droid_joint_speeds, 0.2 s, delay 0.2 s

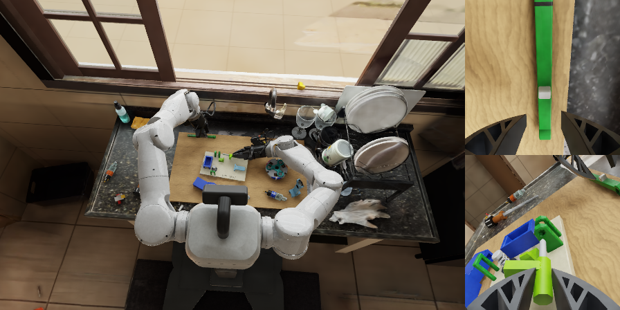R joints -30 -49 -1 -65 80 12 61, 433 -18 53, -7 96 -26, 80 -10 -59, 14. L joints 166 78 -117 -49 104 -1 60, 554 137 52, -1 -29 -96, 100 -3 0, 39. Camera -178 -25 1209, 47 2 -88, 6 -100 1

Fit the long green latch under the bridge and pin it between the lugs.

[0.00, 0.00, 0.00, 0.00, 0.00, 0.00, 0.00, 1.00, 0.05, 0.02, 0.00, 0.05, 0.00, 0.01, -0.01, 0.58]
